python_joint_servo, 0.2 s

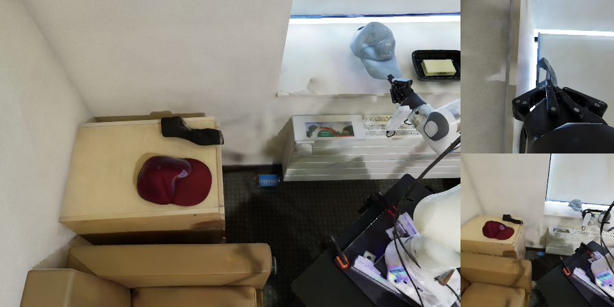R joints -63 48 2 -120 134 101 -84, 471 -484 116, 96 -28 -2, 2 -1 100, 1. Camera 189 547 1196, 35 -29 -89, -64 -77 0
arm.servo_j([-1.101, 0.834, 0.031, -2.094, 2.334, 1.761, -1.474])
arm.gripper.move(0.001)

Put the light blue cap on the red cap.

arm.servo_j([-1.119, 0.711, 0.024, -2.202, 2.312, 1.741, -1.455])
arm.gripper.move(0.000)
